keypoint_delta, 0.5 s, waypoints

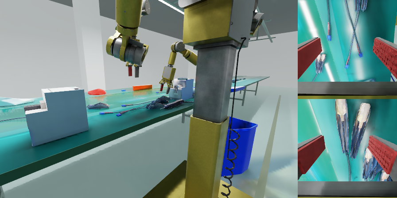R 124 165 1018, -21 98 5, 56 16 -81, 69. L -93 31 770, -1 100 6, 54 5 -84, 80. Camera 239, 0 22 98, 100 0 0

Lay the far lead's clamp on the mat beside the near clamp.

R477434528491497512506501488 L502500501502500496498499504
